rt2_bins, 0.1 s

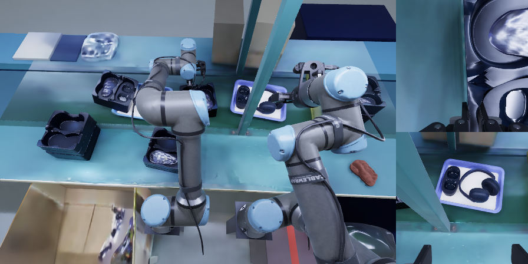R 372 -266 447, 51 2 -86, 2 -100 0, 88. L 737 131 72, 0 0 -100, -99 -11 0, 12. Camera -96 33 1068, 46 3 -89, 5 -100 -1

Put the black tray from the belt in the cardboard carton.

0 128 128 128 128 128 128 0 128 128 136 128 128 128 255
